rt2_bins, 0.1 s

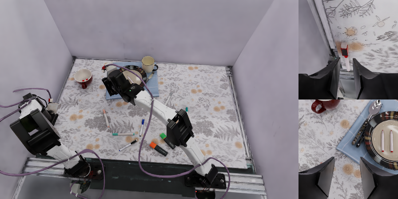R 414 206 177, 65 58 -48, 67 -74 1, 45. L 177 537 42, 0 14 -99, -5 -99 -14, 23. Camera -132 -20 943, 53 2 -85, 7 -100 1

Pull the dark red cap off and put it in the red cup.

0 128 128 127 128 128 128 130 128 128 128 128 128 128 190
